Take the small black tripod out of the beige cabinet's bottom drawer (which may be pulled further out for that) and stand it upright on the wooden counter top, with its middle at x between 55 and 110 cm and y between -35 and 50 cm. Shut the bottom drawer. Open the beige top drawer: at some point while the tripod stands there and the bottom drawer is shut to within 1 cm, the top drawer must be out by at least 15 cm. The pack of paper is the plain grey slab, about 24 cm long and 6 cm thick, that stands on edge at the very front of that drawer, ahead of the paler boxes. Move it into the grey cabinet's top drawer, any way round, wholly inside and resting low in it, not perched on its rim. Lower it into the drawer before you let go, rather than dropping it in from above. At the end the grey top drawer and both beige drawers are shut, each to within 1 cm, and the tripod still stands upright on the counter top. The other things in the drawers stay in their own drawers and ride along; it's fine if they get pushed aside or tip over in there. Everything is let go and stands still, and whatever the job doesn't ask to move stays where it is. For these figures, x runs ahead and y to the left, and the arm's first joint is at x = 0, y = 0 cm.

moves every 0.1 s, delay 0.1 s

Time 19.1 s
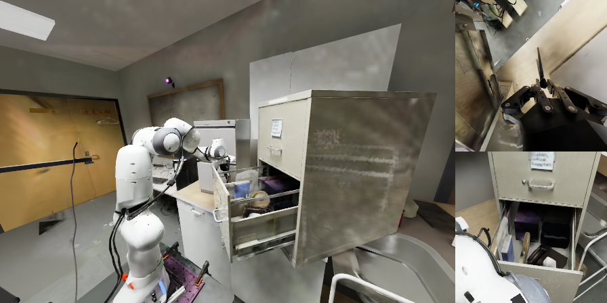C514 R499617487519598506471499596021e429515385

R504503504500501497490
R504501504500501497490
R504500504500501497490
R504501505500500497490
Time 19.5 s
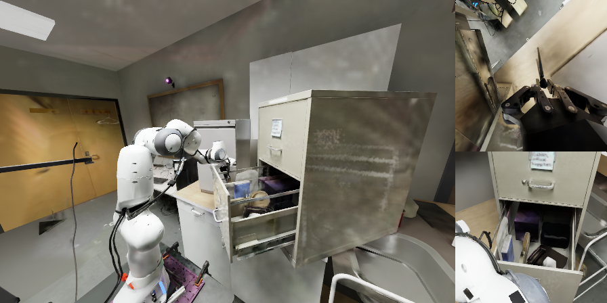C514 R499621487519598506472499596021e430516386

R504501505500500497490
R504502505500500497490
R503504504
R503503504
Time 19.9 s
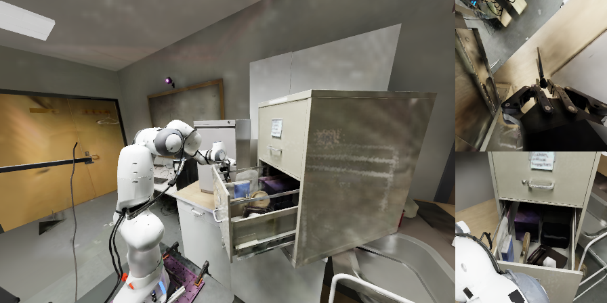C514 R500622488520598507471499596021e431516386

R503503503
R502503503
R502503503
R502503503
R502503502
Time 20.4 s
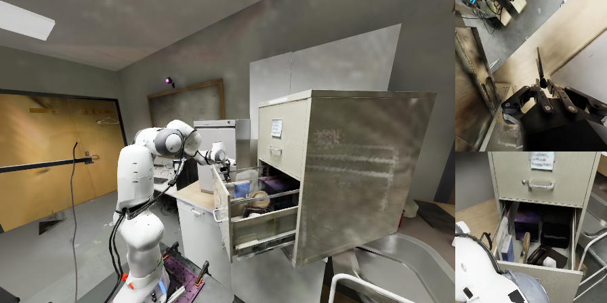C514 R500622488521598507471499596021e430516386

R501503502
R502503502
R502502501
R502502501
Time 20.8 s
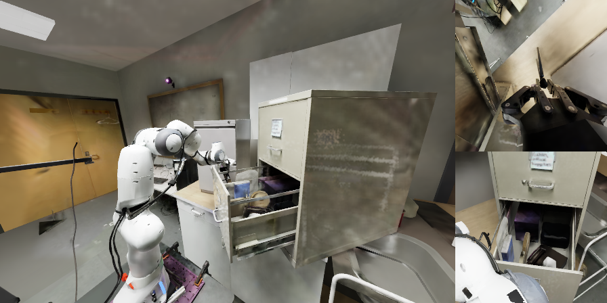C514 R500622488522597507471499596021e430516387

R502502501
R501502501499500500524
R501502501499500500524
R501502501499500500524
R501500502500500500516
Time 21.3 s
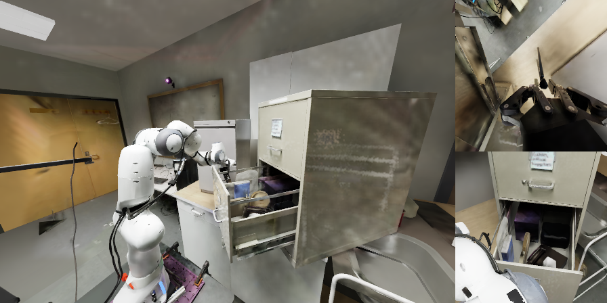C514 R500623488522597506471500596033e431516387

R501495503501500500508
R501492503
R500492502
R499494501
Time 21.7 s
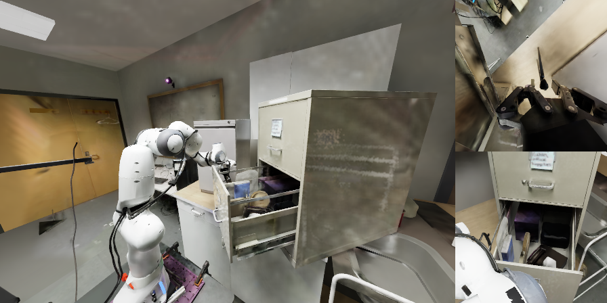C514 R501624488522597507472500596045e431517388

R498496499
R498498498
R497499497
R498499497
R498490497
R497481497
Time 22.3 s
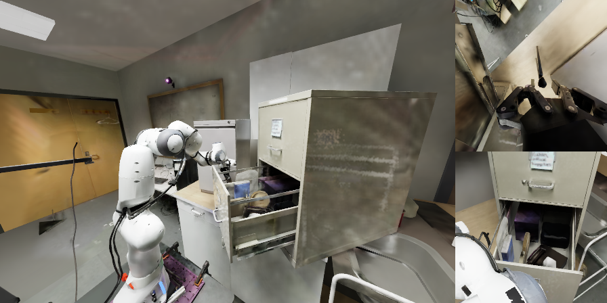C514 R501623489522597507471500596045e431517388

R498472497
R497467498
R496452499
R496438499
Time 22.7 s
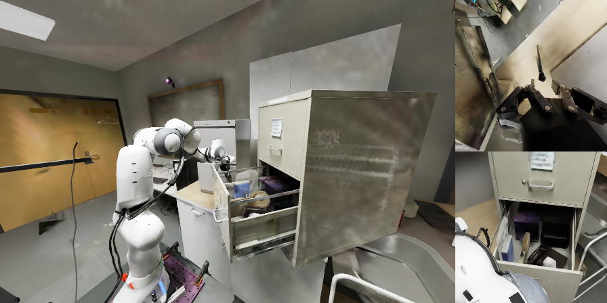C514 R501615488523597507473500596045e429515385

R483433491500498501460
R471433483500498500460
R462450477500498500460
R457466474500497500466
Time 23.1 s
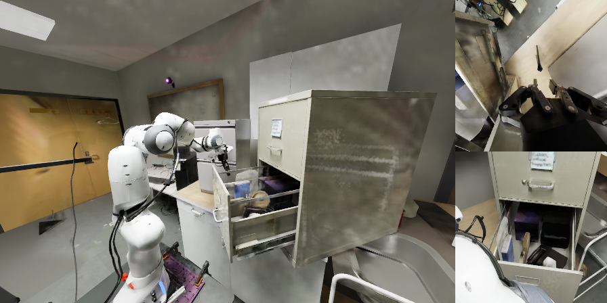C514 R497595486523597506474500597028e424512378

R455480472500498500476
R464492476500499500485
R465494475500500499494
R464493474
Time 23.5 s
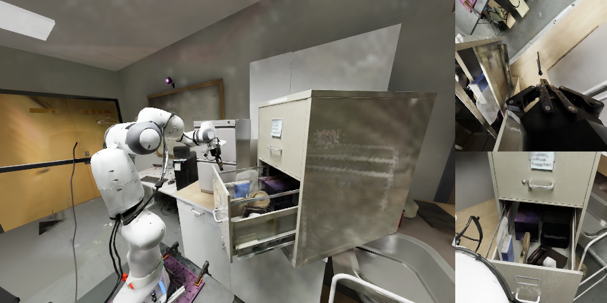C514 R487586480524597507472500596000e417510368

R460491472
R466492476
R464490475501500499500
R463490474
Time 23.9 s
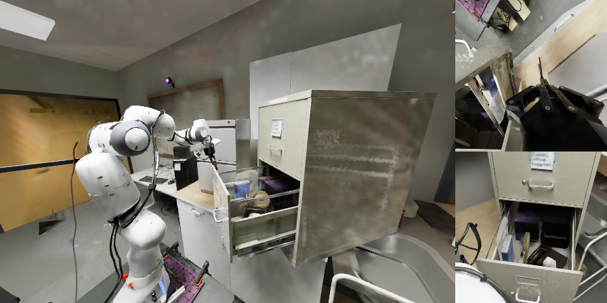C514 R477582473525597507472501596000e411509360

R460489473501500498500
R466492477
R468491473
R469491469501501498500
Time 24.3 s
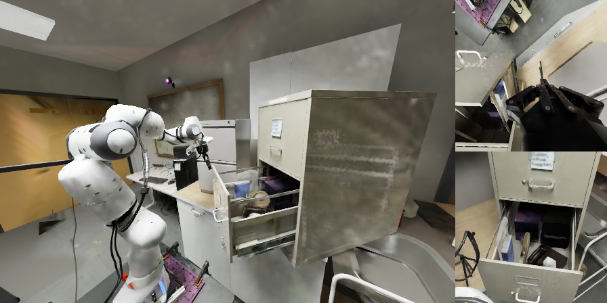C514 R468578467526596507471501596000e405510350

R468490465
R474493471
R484496466502501497500
R495499460502500496500
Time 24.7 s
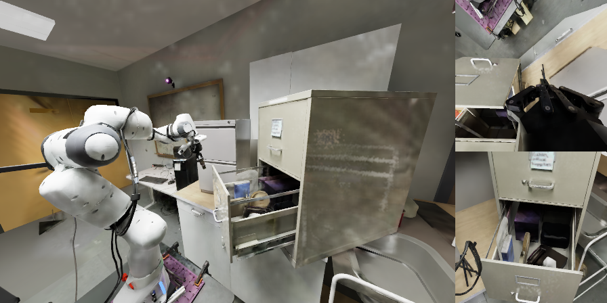C514 R460574458528596508472500596000e399513340

R501501454502500495500
R504502461501500496500
R511502458501499495500
R517502456500498494500
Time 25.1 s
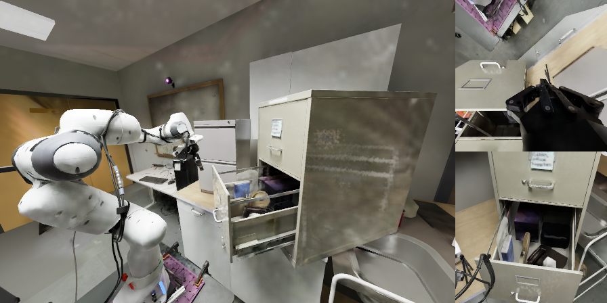C514 R459573448530595510474498596000e394517330

R521503452500498493500
R519503460500498494500
R520503459500498493500
R522502458500498493500
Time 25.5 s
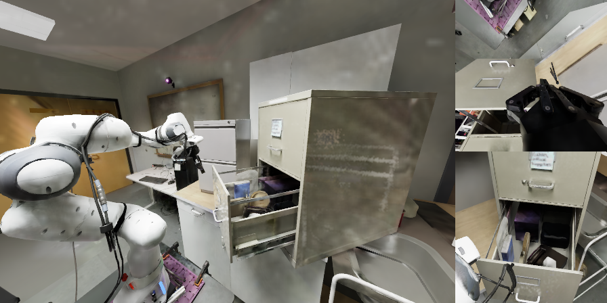C514 R463572436533594511474498597000e390522321

R525502455500498492500
R528502467500498494500
R530502481499498495500
R528502494499498495500
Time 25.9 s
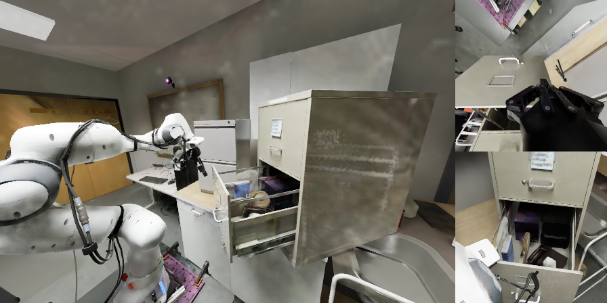C514 R469572425536592512474498597000e386528315

R528503503499497494500
R527503506499497494500
R527503507499498494500
R537503509499498493500
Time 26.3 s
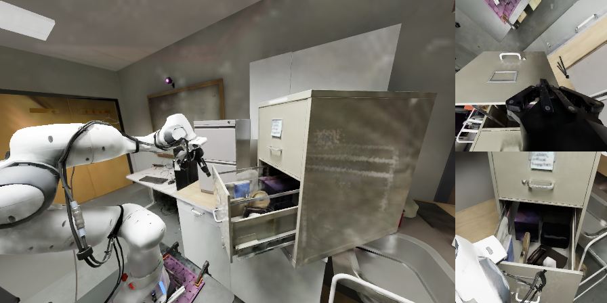C514 R475572425539591513474497596000e386528315

R547502512499498493500
R548503511498498493500
R558501514499498492500
R568500516499499491500
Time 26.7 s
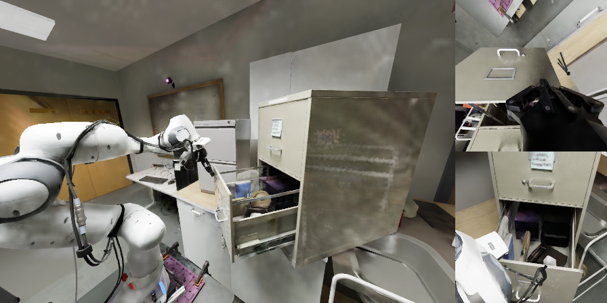C514 R479573427541590514473497596000e387526317

R570499516499499491500
R574499517498499491500
R576499518498499490500
R573499517498499491500
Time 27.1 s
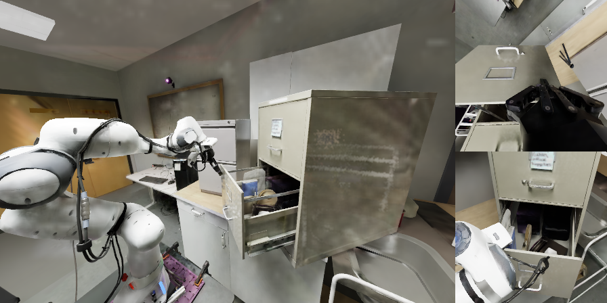C514 R491573430545588516473496596000e390521323

R574498517498499491500
R574498518498498491500
R570498517498498491500
R572498518498498491500
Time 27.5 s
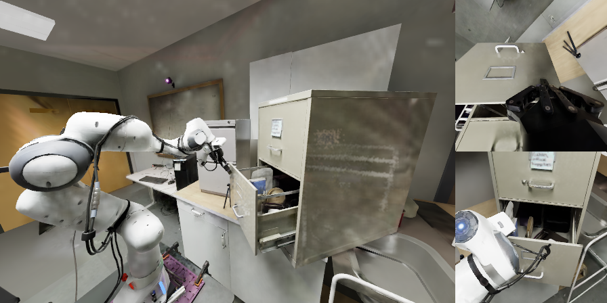C514 R504573434550585517474497596000e395516331

R574498518498498491500
R571498518498498491500
R573498518499498491500
R574498519499498490500
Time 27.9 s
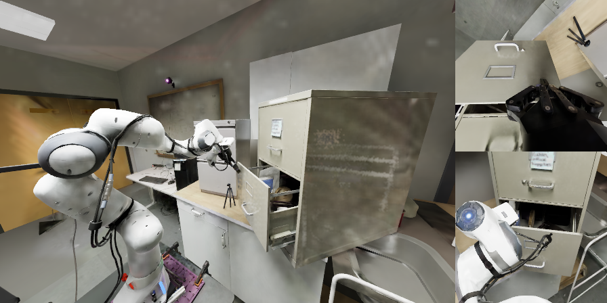C514 R517573437554583517474497596000e401513339

R571498518499498491500
R573497519498498491500
R574497519498498491500
R563497517498498492500
